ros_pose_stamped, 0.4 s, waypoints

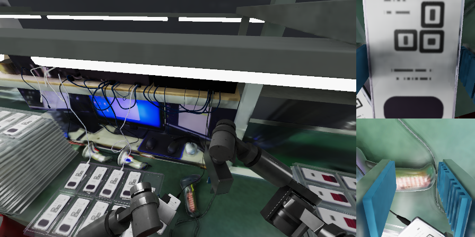R 353 -132 187, 1 -2 -100, -99 -13 -1, 30. L 285 56 93, 17 -11 -98, -54 -84 0, 62. Base. Camera 57 0 741, 80 0 -60, 0 -100 0
right_pose: {position: {x: 0.3526, y: -0.1320, z: 0.1874}, orientation: {x: 0.752, y: -0.660, z: 0.011, w: 0.005}}
right_gripper: {position: 0.0305}
left_pose: {position: {x: 0.2855, y: 0.0563, z: 0.0925}, orientation: {x: 0.954, y: -0.282, z: 0.100, w: 0.031}}
left_gripper: {position: 0.0619}
base: {forward: 0.0000, left: 0.0000, turn_left: 0.000}

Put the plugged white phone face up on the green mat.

right_pose: {position: {x: 0.3527, y: -0.1320, z: 0.1875}, orientation: {x: 0.752, y: -0.660, z: 0.011, w: 0.004}}
right_gripper: {position: 0.0292}
left_pose: {position: {x: 0.2647, y: 0.0706, z: 0.0767}, orientation: {x: 0.985, y: -0.133, z: 0.104, w: 0.015}}
left_gripper: {position: 0.0499}
